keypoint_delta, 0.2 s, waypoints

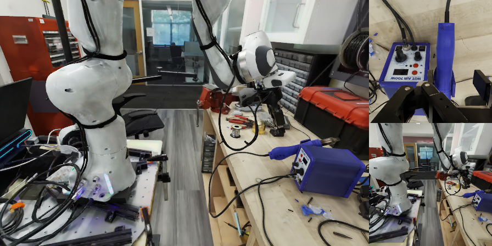R 364 305 593, 43 90 -12, 20 3 98, 56. Camera 480, 1 45 90, 100 -3 0

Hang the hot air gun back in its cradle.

done
